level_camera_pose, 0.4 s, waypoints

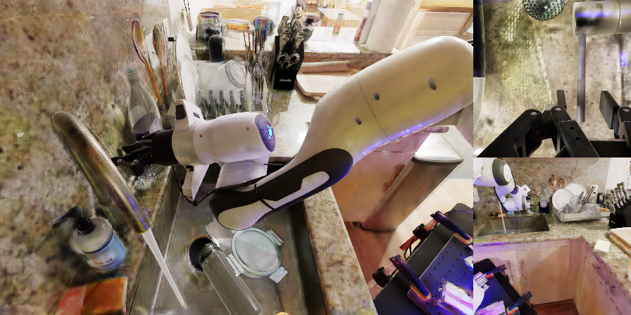R -255 362 387, -92 35 19, -22 -5 -97, 41. Camera 669, 1 68 73, 100 -2 0
R436590347408535519478495403041

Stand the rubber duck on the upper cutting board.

R438591346410539518475488404040
